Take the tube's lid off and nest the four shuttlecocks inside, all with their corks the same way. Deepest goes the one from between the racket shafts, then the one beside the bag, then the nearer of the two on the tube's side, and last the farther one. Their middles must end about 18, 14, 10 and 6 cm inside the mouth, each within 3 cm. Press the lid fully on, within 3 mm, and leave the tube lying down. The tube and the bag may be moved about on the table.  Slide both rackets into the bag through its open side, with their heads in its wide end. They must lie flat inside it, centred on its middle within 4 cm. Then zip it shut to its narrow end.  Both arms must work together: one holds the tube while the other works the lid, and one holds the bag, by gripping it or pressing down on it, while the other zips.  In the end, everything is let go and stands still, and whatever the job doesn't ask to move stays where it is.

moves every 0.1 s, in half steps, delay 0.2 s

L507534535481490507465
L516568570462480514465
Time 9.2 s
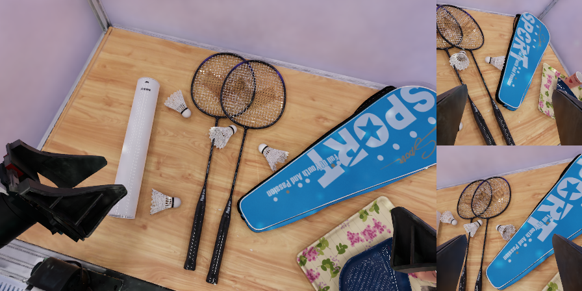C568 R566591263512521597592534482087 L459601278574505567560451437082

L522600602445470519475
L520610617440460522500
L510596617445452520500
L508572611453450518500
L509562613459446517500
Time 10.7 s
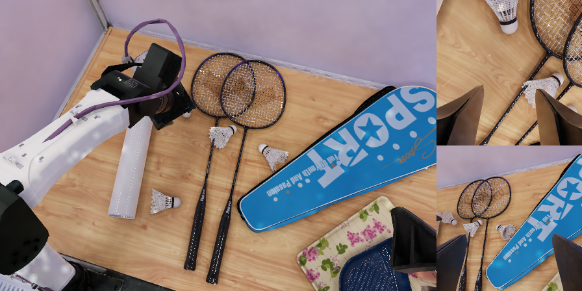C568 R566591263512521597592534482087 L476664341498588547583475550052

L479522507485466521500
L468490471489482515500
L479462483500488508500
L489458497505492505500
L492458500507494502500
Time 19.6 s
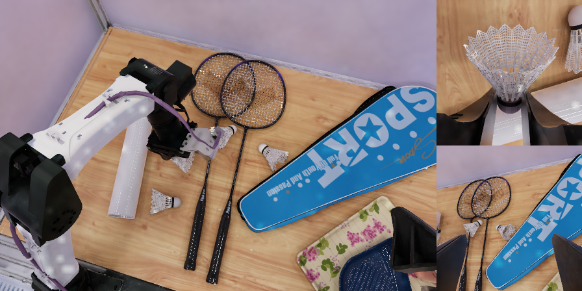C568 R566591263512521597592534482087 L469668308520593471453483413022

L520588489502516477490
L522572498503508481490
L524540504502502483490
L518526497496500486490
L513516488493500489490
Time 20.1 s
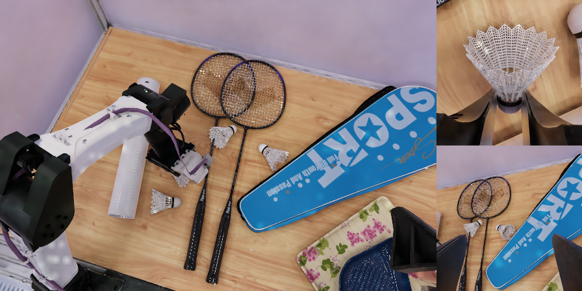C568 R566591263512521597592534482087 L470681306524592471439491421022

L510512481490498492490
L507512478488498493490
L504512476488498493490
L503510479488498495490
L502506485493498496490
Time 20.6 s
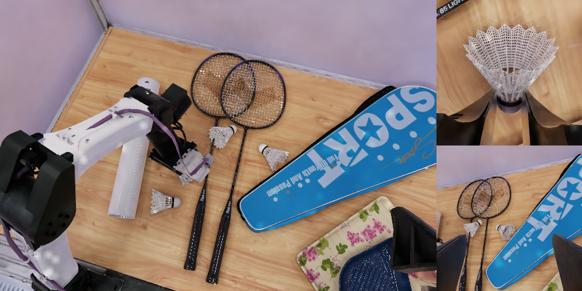C568 R566591263512521597592534482087 L471683306527592470439493421022

L502502493
hold
hold
hold
L499496502
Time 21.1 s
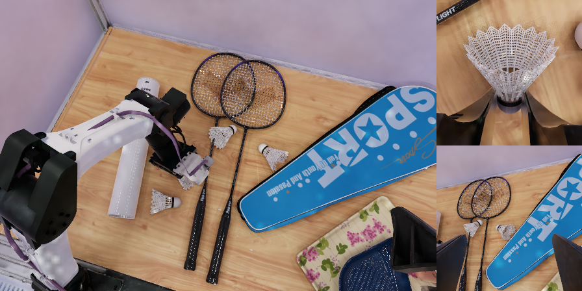C568 R566591263512521597592534482087 L472684304529590468439491421022

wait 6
L499498502501500502530
L499498502501500502530
L499498502501500502525
hold
hold
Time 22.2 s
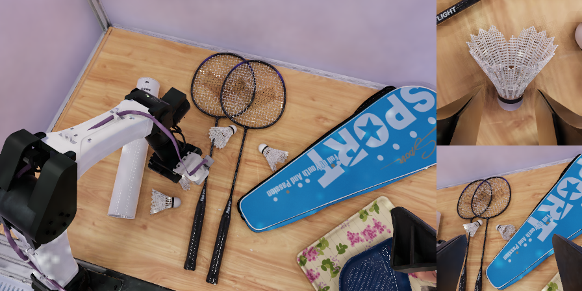C568 R566591263512521597592534482087 L472684304529590468439491421051

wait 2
L499456502
L499414502
L498388492
L494380477
L487406450500476500500
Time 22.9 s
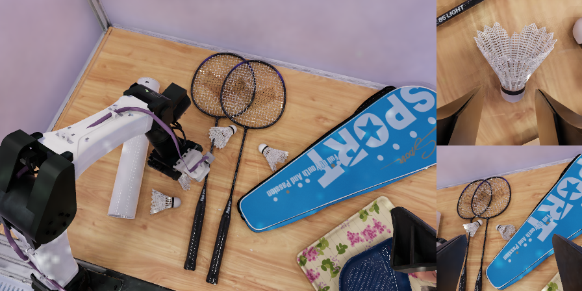C568 R566591263512521597592534482087 L473677306529590468439492421051

L487436433502452499500
L487474417504428499500
L495500410505418497500
L506516420511410495500
L509522432513406495500
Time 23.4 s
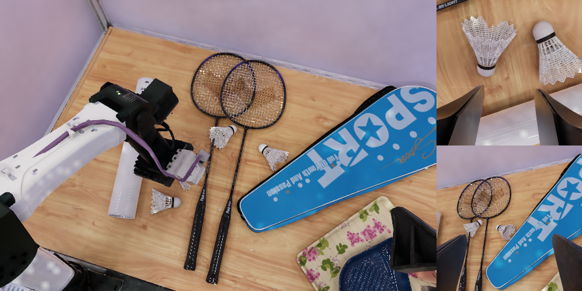C568 R566591263512521597592534482087 L467665292534591477461491408051

L517516469513428493500
L519506501511450493500
L521502524510470491500
L516506521507482494500
L512508513505490497500
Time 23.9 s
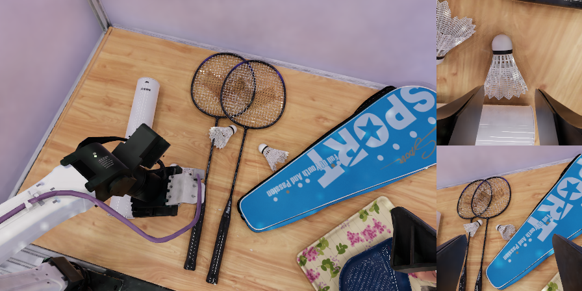C568 R566591263512521597592534482087 L466666281539592494496496400051

L509506510505494497500
L506506509
L503504505
L503500503
hold
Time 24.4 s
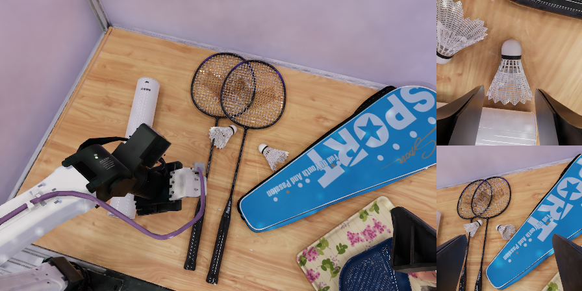C568 R566591263512521597592534482087 L467668283540592498501497400051

hold
hold
hold
L505522497503502495500
L513544495508502490500
L519558495511502487500
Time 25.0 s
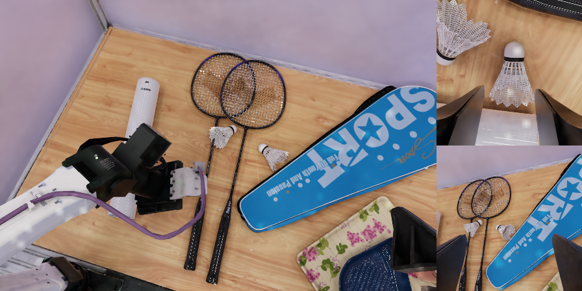C568 R566591263512521597592534482087 L467670283541591499502498400051

L530550503514502484500
L535528514516502481500
L534518520514500484500
L532512519511500487500
L529514515506500492500
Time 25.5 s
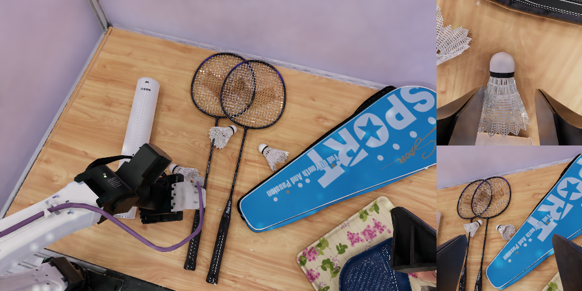C568 R566591263512521597592534482087 L469679281545589503500503400051

L521514509503500495500
L516518506
L513522503
L513524503
L513526501
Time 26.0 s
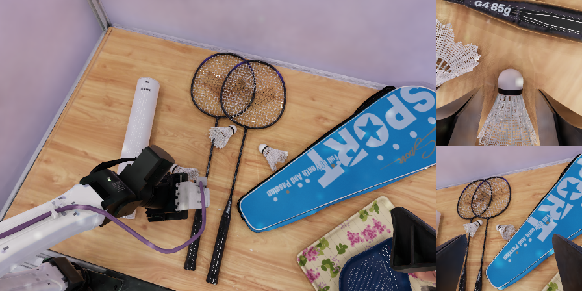C568 R566591263512521597592534482087 L471681283548588505500506400051

L509520502
L507514502
L505510503
L504508501
L502510499
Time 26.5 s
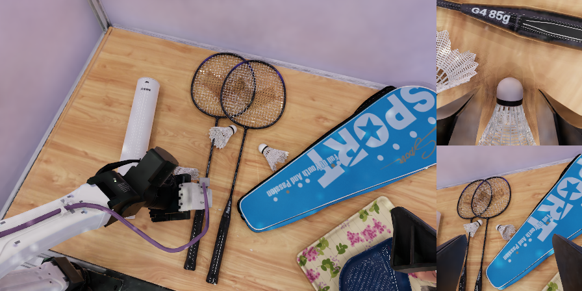C568 R566591263512521597592534482087 L473683283549587505500506400051

L502510499
L502508499
L502504499
hold
hold
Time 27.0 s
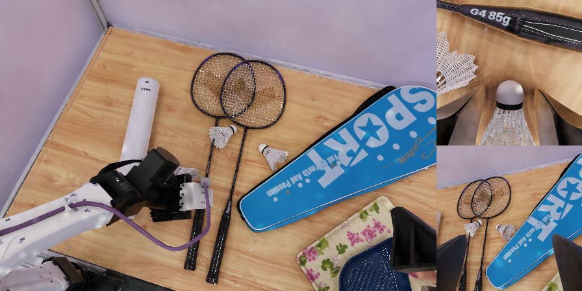C568 R566591263512521597592534482087 L473684283548588504500505400051

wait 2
L501498502500500500492
L501498502500500500492
L501498502500500500484
L501498502500500500484
L501498502500500500484
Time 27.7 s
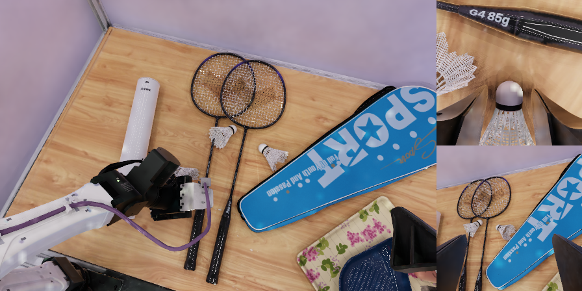C568 R566591263512521597592534482087 L473684283548588504500505400041

L501498502500500500484
L501498502500500500484
L501498502500500500485
L501498502500500500486
L500498500500500500492
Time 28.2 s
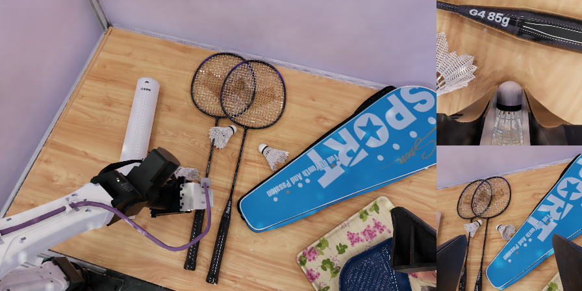C568 R566591263512521597592534482087 L473684283548588504500505400022

L501498502500500500492
L486452495500500500492
L472406489
L460380488500496500490
L451372488498490501490
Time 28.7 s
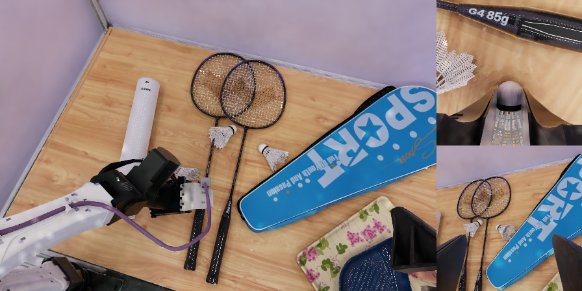C568 R566591263512521597592534482087 L472678283547588505501505400022

L454420483485464512490
L459470476469440525490
L465500476462418530490
L468508481463404532490
L470504489471396530490
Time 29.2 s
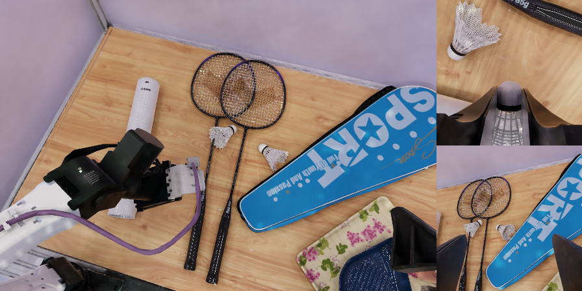C568 R566591263512521597592534482087 L468664283542590510522500402022

L472500495478390528490
L472498497486386526490
L474498496490386525490
L475500498498384523490
L473500501502384522490
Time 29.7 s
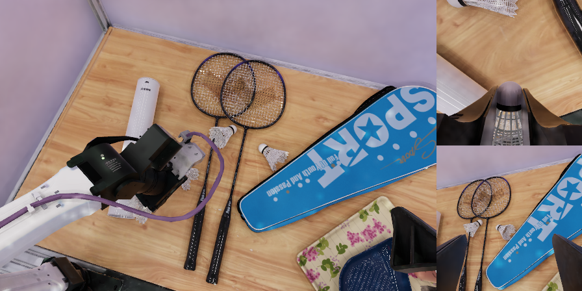C568 R566591263512521597592534482087 L465664281516597516579497438022

L474502503508384523490
L472500503514384521490
L474502505520384520490
L472502503526386520490
L470502506532386519490
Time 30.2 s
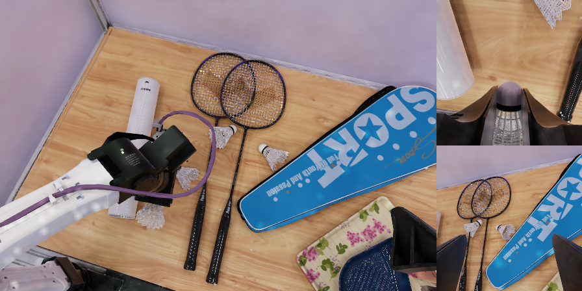C568 R566591263512521597592534482087 L464664281495597522599507492022

L471502508538388519490
L467510509539398517490
L466518511539406517490
L466558511531434515490
L465598507520458513490
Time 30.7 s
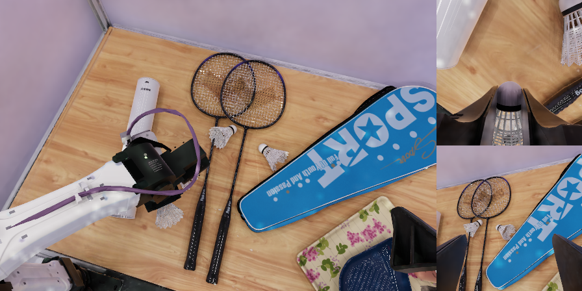C568 R566591263512521597592534482087 L464667281473592528585509553022

L466606503512480513490
L476592504511490510490
L489548513512496505490
L491522513511498503490
L485508506508500506490
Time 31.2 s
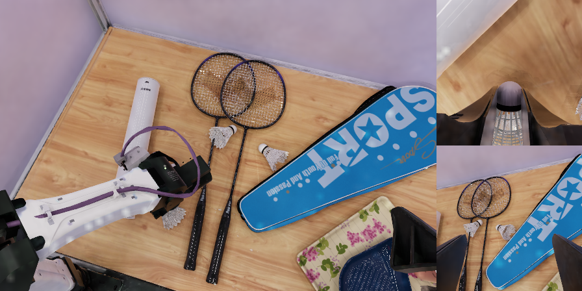C568 R566591263512521597592534482087 L462683281464589528574509567022

L480506501506500509490
L474506496505500511490
L472506495503500512490
L476504494503500510490
L485500498502500508490
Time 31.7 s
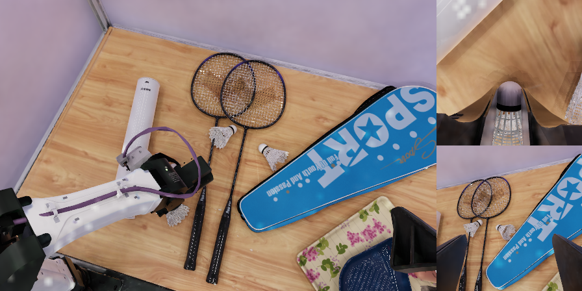C568 R566591263512521597592534482087 L462684282464588530573507568022

L491496498
L495496497
L495498497
L497498497
L497498497
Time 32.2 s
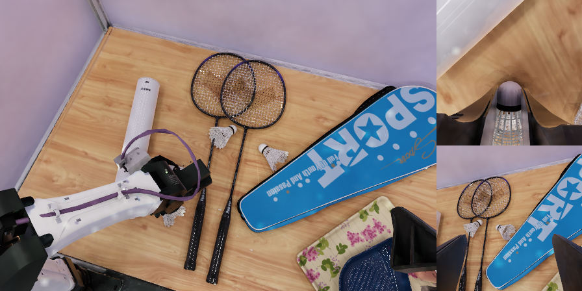C568 R566591263512521597592534482087 L460684283461587532573508568022

hold
hold
hold
hold
hold
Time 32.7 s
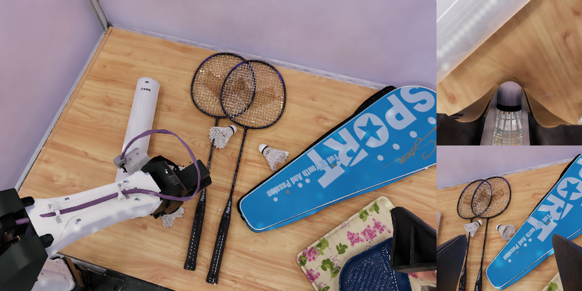C568 R566591263512521597592534482087 L460684282461587531573509568022

L502500501499500498540
L502500501499500498540
L502500501499500498540
L502500501499500498528
L502500501499500498524
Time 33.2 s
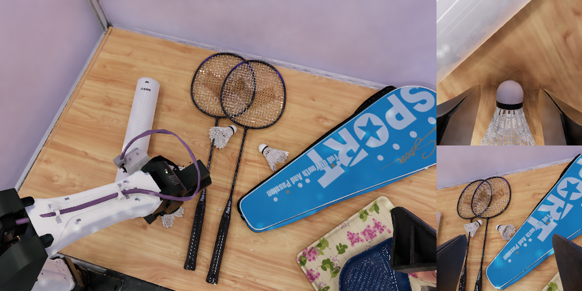C568 R566591263512521597592534482087 L460684282460587531573509568063

L502500501499500498513
hold
L504500499
L504500499
L504458499
L504416501
L500386508
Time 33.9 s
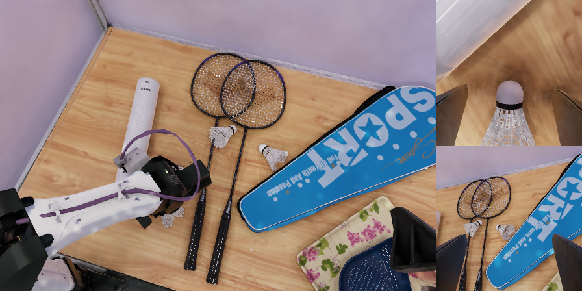C568 R566591263512521597592534482087 L460682282460587531573509568086

L491374515
L468404527503524503500
L449434542504548509500
L437464566511570510500
L435482591517582510500
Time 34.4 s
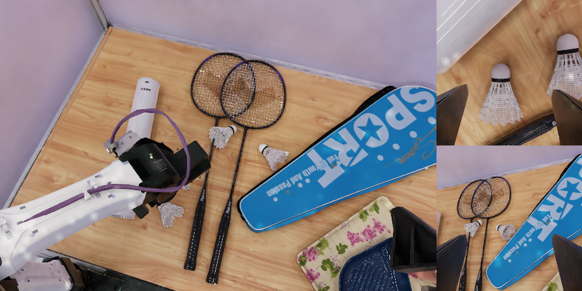C568 R566591263512521597592534482087 L460665287467587535577504564086

L438494611523590508500
L452496626526596506500
L466496631527602501500
L475490635529606499500
L498486604526584497500
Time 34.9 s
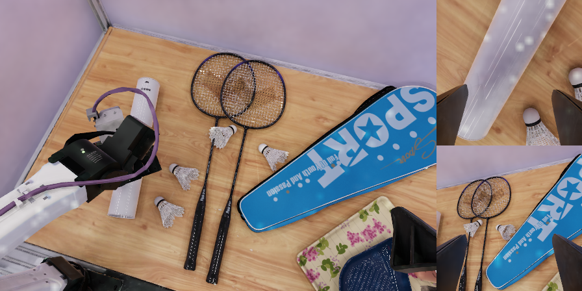C568 R566591263512521597592534482087 L442665302483585550597504526086

L517482572524562496500
L531484541518540497500
L529490525514526496500
L522492519511514495500
L519494518509510496500
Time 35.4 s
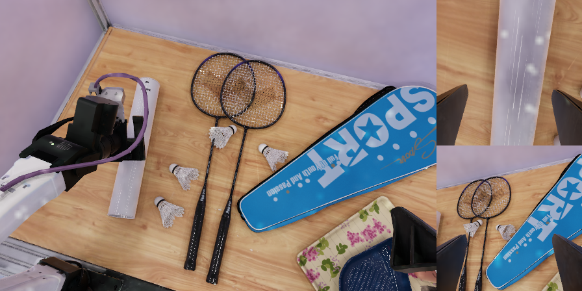C568 R566591263512521597592534482087 L439664313501581558600503494086

L516494514509506496500
L511494512507502496500
L506498507
L501498504
hold
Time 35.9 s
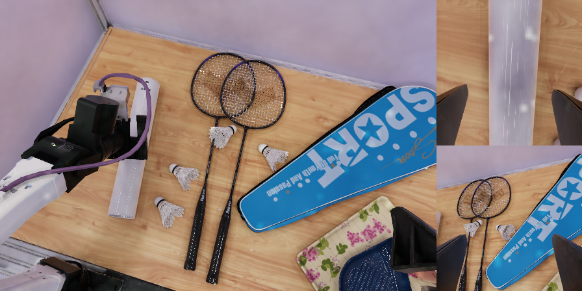C568 R566591263512521597592534482087 L441664315505578562599501490086

hold
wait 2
L501526504
L503550510498494501500
L505566511
L505570511
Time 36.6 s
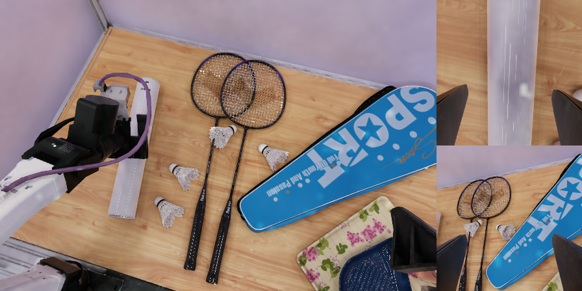C568 R566591263512521597592534482087 L441667316506578562599501490086

L501558512
L500542516506496498500
L500532516506496498500
L500522515506496498500
L499520513
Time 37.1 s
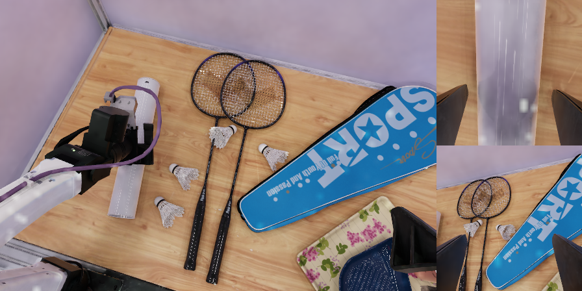C568 R566591263512521597592534482087 L442677316505579561600501490086

L498520509
L496524507
L495528505
L495526505
L495524505
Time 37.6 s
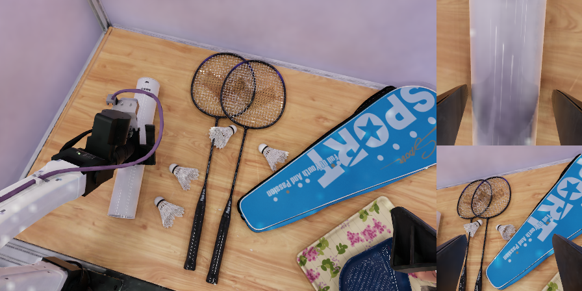C568 R566591263512521597592534482087 L442679317506578562600500490086

L495518503
L495512503
L495510503
L494510502
L494510502
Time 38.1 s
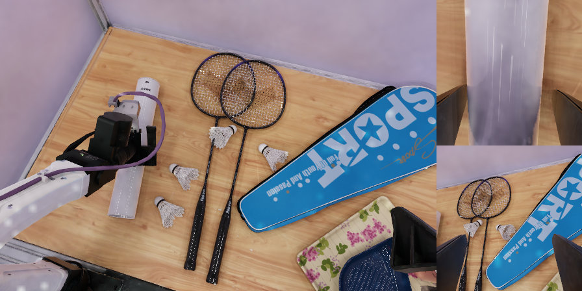C568 R566591263512521597592534482087 L443681317506578563600500490086

L494510500
L494510500
L496506501
L496502501
hold
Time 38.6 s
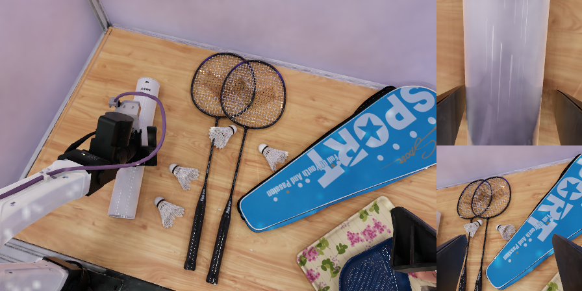C568 R566591263512521597592534482087 L443683317506578562600500491086

hold
hold
hold
hold
L500498500500500500460
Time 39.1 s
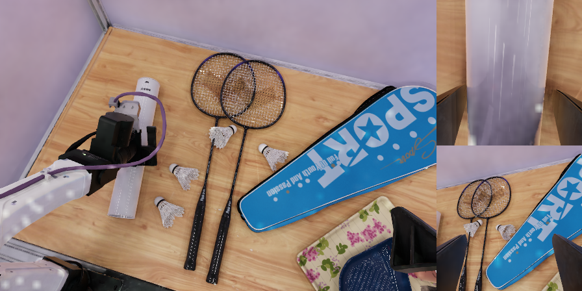C568 R566591263512521597592534482087 L442683317505578562600501492086

L500498500500500500460
L500498500500500500460
L502500499500502500460
L500498500500500500460
L500500500500500500460
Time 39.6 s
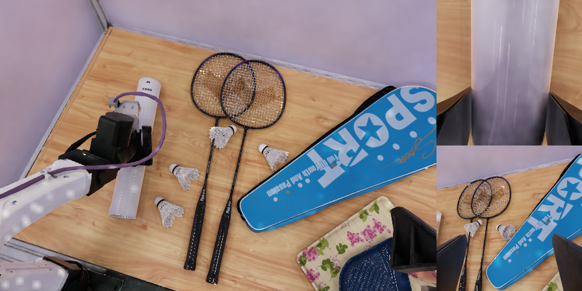C568 R566591263512521597592534482087 L442683317504578562600501492064

L500454500
L500408500
R484514508494482493500 L506380490500504500490
R470530518491464488500 L511362485503508497490
R455544526487448483500 L512396476509534496490
R444552531486436479500 L513438463509560496490
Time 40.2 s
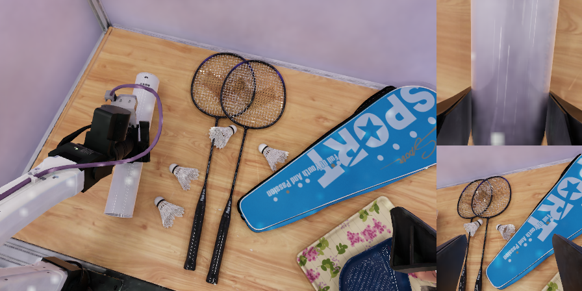C568 R565592263508522597593533485087 L442670318505577563600500492064

R433554530490428478500 L517470461512584497490
R431548528494424477500 L519486460514596496490
R430542525500424477500 L529486461519604495490
R432538524503424479500 L541478467524610490490
R433538522507424480500 L546474463529614486490
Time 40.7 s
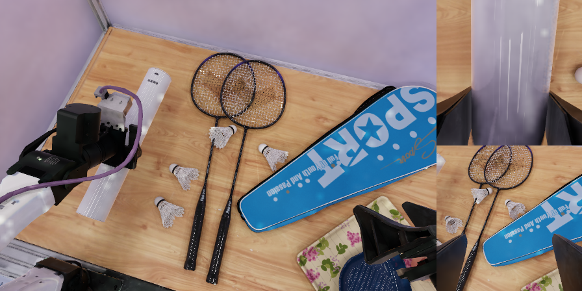C568 R555604269473534590595522520087 L442664311533574558588498452064

R437540521508424481500 L548472461531616486490
R439538518512424482500 L549478450531616484490
R440534516515424486500 L549482442527616485490
R438530516519422487500 L548484440525616483490
R438524514522422490500 L547478442524616481490
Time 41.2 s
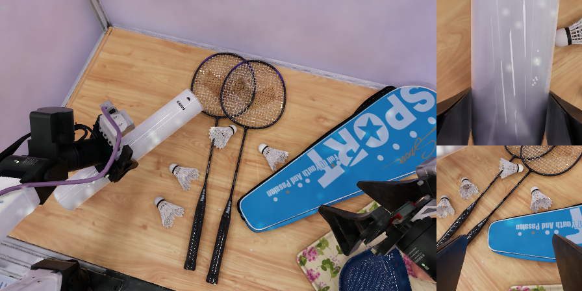C568 R546615274445540573583517553087 L445663307563566540552503414064

R435518513525422493500 L545468443527614476490
R432518508524420496500 L542466439526612474490
R428522502520420499500 L537468443518582475490
R429524498519420503500 L531468453510554477490
R427526490516430506500 L525464462507528478490
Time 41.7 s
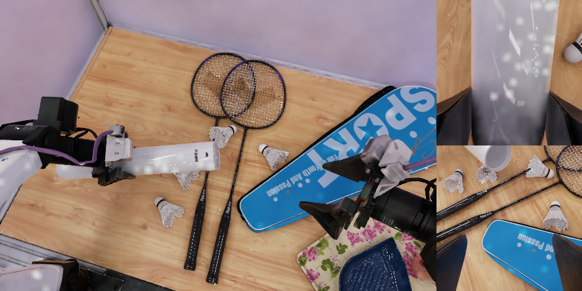C568 R538623280422539548555506584087 L449665302578562502492512401064

R428524484513442509500 L523464477503514479490
R427520480509460510500 L521464486499508480490
R428512484507474511500 L520466491497504480490
R430510492504484509500 L516468492495502483490
R431520495501490510500 L514478492495500487490
